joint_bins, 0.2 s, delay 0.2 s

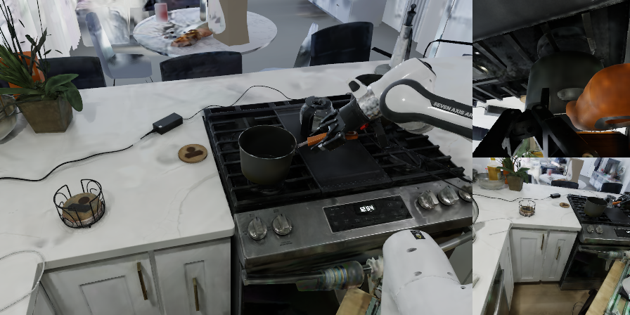R joints 32 -70 -80 -131 -31 126 -58, 379 -366 142, 60 32 -73, -47 88 0, 59. Camera 75 481 767, 44 -65 -62, -82 -57 1

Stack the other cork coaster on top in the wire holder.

127 138 144 143 132 105 134 198
